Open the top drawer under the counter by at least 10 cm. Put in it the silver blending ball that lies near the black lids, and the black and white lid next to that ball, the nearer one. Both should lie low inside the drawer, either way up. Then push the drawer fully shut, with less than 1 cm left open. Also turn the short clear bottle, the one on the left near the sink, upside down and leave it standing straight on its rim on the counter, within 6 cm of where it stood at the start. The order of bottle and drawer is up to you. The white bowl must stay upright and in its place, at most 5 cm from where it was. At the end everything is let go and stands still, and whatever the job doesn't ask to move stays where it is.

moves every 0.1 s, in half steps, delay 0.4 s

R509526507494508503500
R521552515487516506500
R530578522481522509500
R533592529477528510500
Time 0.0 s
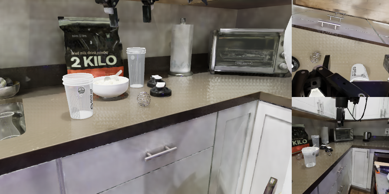C518 R494499374503599514427512433088e570424275

R533594531478528512500
R533594529478530512500
R533592527477530510500
R532590525479530509500
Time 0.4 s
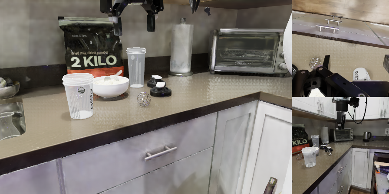C518 R496505376502600508423507437088e569423277

R532590525479532509500
R532592525479532509500
R532592525479532509500
R523566519485524506500
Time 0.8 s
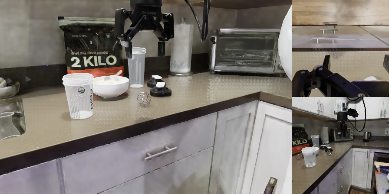C518 R502519380498600496415496448088e565421285

R523566517487522506500
R525570516487524508500
R531580517485528510500
R527564516487522508500
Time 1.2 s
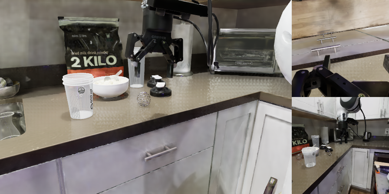C518 R507532383493599486408488462088e561419294

R529568516487520508460
R529572516487522510460
R533582517486526512460
R539590516486528516460
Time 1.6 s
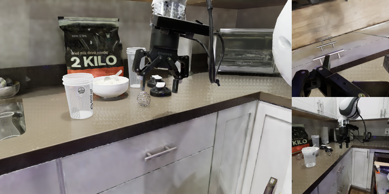C518 R510542385488597480405483474088e558419302

R543596515487530518465
R539588514489526518475
R538586512489530522485
R536586512492534526495
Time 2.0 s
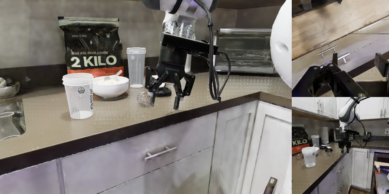C518 R514553386481595475403478488060e554419311

R535580517495538529500
R535576517499538529500
R528566520500542526500
R520558523502544524500
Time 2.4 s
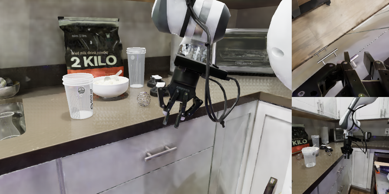C518 R519566387468591472405468505029e551422322

R512550526502546522500
R511544529501546520500
R507540531501548518500
R503536532501548518500
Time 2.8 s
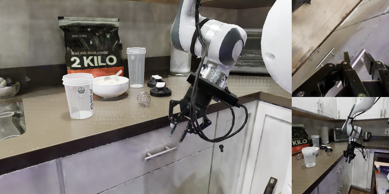C518 R522577389450584479414455525030e549426333

R500524526500534512500
R496522523500530512500
R494516525500530512500
R492514526500530514500
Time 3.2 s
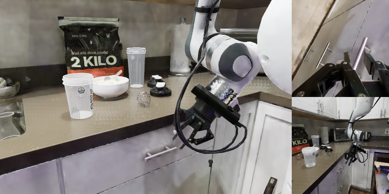C518 R524583392438578493428447545030e549429341

R495510521502522512500
R497510519502520512500
R495510521502520512500
R494510523502524512500
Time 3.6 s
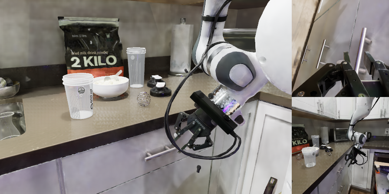C518 R523588395434575504441445559030e548432345

R494512523500524512500
R495508519502518510500
R498504514501510508500
R498500512503506506500
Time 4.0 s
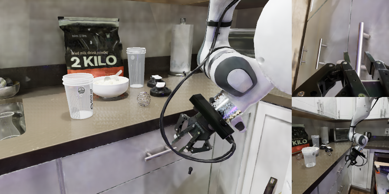C518 R523589396433573510448444564030e549433347

R498496512505504505500
R498494511505502505500
R497494509505502505500
R499496508
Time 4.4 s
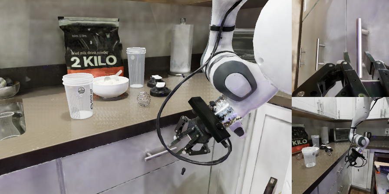C518 R523591397432572515455443569030e548435349

R501498506
hold
hold
hold
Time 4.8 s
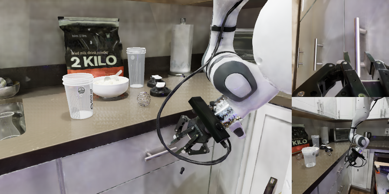C518 R523591398431571516457442569030e549435350

hold
hold
hold
hold
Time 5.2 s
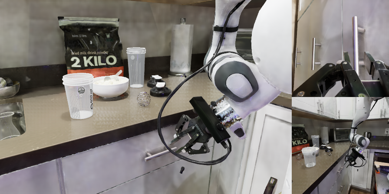C518 R523590399430570517457441568030e550435350

R486510502
R470520505
R461528506
R460534504
R466532503
R478526503
R482522503
R486518502
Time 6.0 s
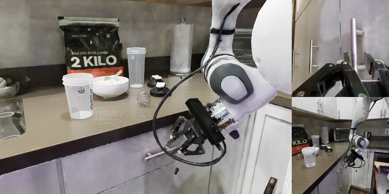C518 R519592400430569518459440568030e549437352

R486516502
R486516500499498494500
R484518501499498494500
R486518500499498494500
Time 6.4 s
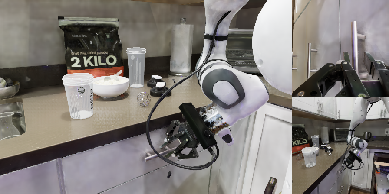C518 R515595401429568518459440568030e546439355

R490516500497498494500
R496512499497498492500
R500510498499500492500
R502508498499500492500
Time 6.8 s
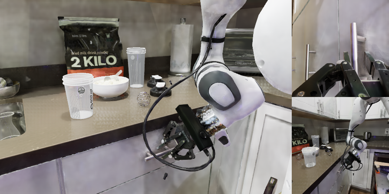C518 R512596401429568518459439568030e546441356

R501506496499500494500
R503506495499498494500
R501504496
R502502498
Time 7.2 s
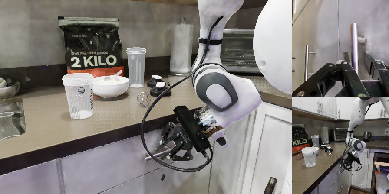C518 R511598401429568518459439568030e545441357

hold
hold
R504498501
R504498501
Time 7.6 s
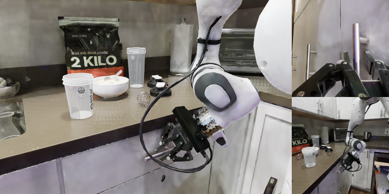C518 R511598401430570517457441568030e544441356

hold
hold
hold
hold
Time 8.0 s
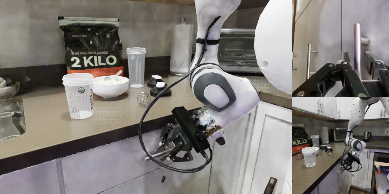C518 R512599401431570517457441568030e544441356

hold
R498498500498500500470
R498498500498500500470
R498498500498500500473
R498498500498500500483
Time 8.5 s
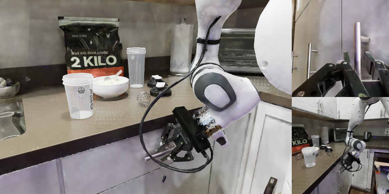C518 R512599401431570517457441568030e544441356

R500500498498500500487
R500500498498500500487
R500500498498500500487
hold
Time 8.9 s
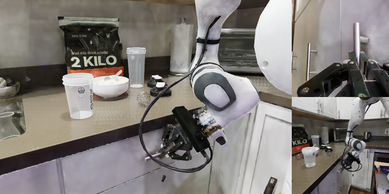C518 R512598401431570517457441568013e544441356

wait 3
R514500475
R527500453
R543500428
R558500406
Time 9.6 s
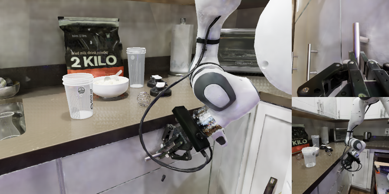C518 R512598401431570517457441569013e544441356

R567500390
R572500381
R572500381
R572498383
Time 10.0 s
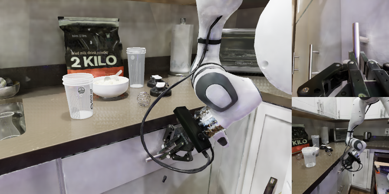C518 R513598399430570517458442569013e544441356

R567498390
R559498403
R551498417
R537498439506498499490
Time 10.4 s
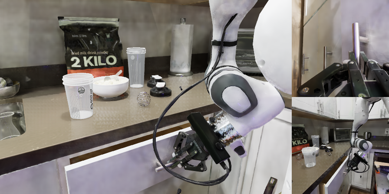C518 R522598385430570516458442570013e548439354

R531498451506498499490
R526498457506498499490
R524498460506498499490
R524498460506498499490
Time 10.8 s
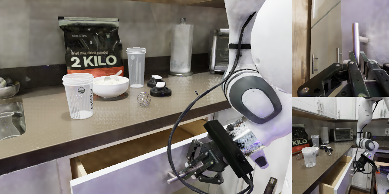C518 R528598375430570515458443570013e551437353

R524498460506498499490
R524498460506498499490
R524498462506498499490
R522498462506498499490
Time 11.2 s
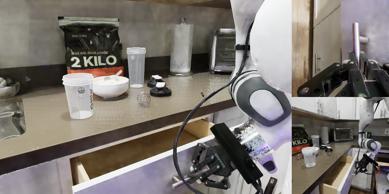C518 R530598371430570515458443570013e552437353

R519498469506498499490
R516498473506498499490
R513498478506498499490
R511498480506498499490
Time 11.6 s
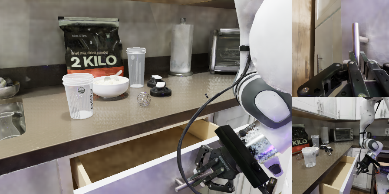C518 R532598368430570515458443570013e553437353

R511498480506498499490
R511498482506498499490
R508498487506498499490
R503498493
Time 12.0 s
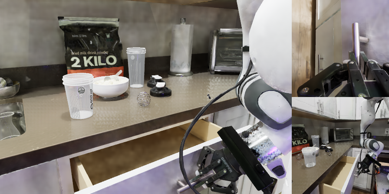C518 R533598367430570515458443570013e554437353

hold
R495498505
R493498507
R493498509
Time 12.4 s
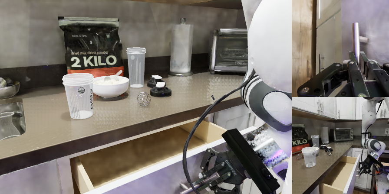C518 R534598364431570517458442570013e555437353

R493498507
R493498509
R493498509
R493498509
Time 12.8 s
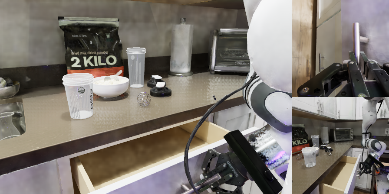C518 R535598364431570517457441569013e556437353

R493498509
R493498509500500500518
R493498507500500500518
R495498507500500500518
R501500504498502500509
R522486497
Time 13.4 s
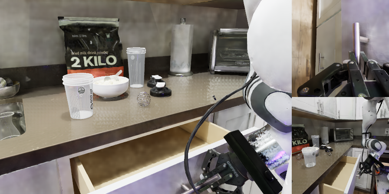C518 R535598364431570517457441569013e556437352

R539472492
R553452489498502498500
R560434484497500496500
R552410494498492486500
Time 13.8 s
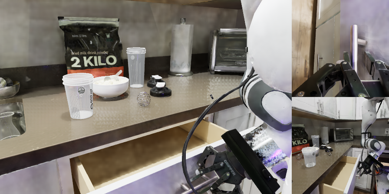C518 R533598364430570516456441567031e555436352

R541390505499484480500
R527380518500478476500
R516376526502476473500
R501380534505476471500
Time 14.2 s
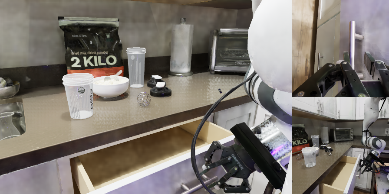C518 R538593364431571514453441566031e557432345

R490386540507474468500
R469396558509470468540
R455408572511468466540
R450428577511472468540
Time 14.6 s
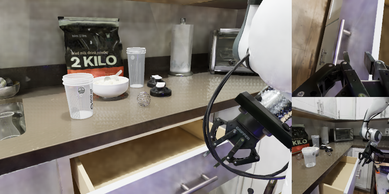C518 R542578368437578503439448559031e560422321

R454446576508474472530
R459460573506476475521
R478480554501484482512
R479486556501486482500
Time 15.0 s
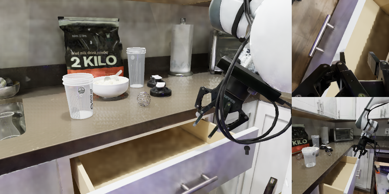C518 R536561378449586498423455544048e561419300

R475490561499484482500
R467488570500480478500
R473496557497484482500
R469500562497482482500
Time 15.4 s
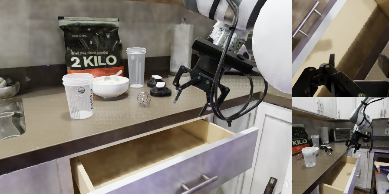C518 R528552388459591498413461530074e559419298

R468502566497480480500
R461500575498478478500
R469504560495484483500
R465508562495484483500
